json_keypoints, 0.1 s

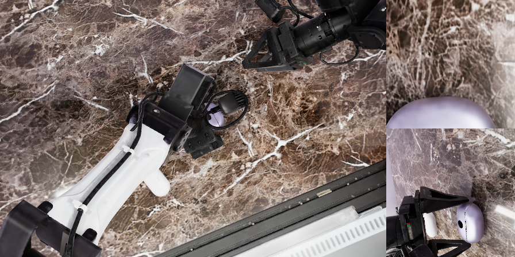R 307 -110 120, 9 82 -57, -1 -57 -82, 59. L 256 10 18, 4 -41 -91, -100 -5 -2, 82. Camera 124 88 753, 17 -7 -98, -38 -93 0
{"right": {"points": [296.2, -207.5, 188.4, 307.3, -86.8, 152.5, 306.1, -132.2, 87.4]}, "left": {"points": [251.5, 58.5, 127.8, 205.7, 6.9, 17.2, 307.3, 12.3, 19.4]}}

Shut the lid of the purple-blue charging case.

{"right": {"points": [295.8, -207.8, 186.4, 306.5, -86.9, 150.6, 304.9, -132.6, 85.1]}, "left": {"points": [248.0, 77.2, 161.0, 201.5, 25.0, 50.9, 303.4, 31.4, 52.3]}}
